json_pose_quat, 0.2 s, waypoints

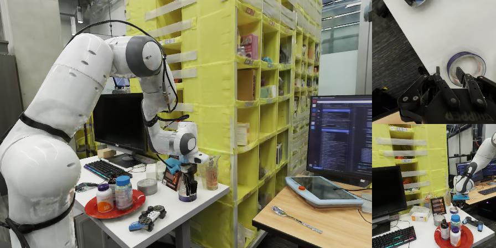R 574 -23 32, -1 1 -100, 68 74 0, 43. Camera -197 -475 489, 85 50 -14, 50 -86 -4
{"arm": {"position": [0.574, -0.023, 0.032], "rotation": [0.005, -0.362, -0.932, -0.001], "gripper": 0.043}}

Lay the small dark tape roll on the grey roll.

{"arm": {"position": [0.577, -0.022, 0.018], "rotation": [0.002, -0.365, -0.931, -0.001], "gripper": 0.044}}
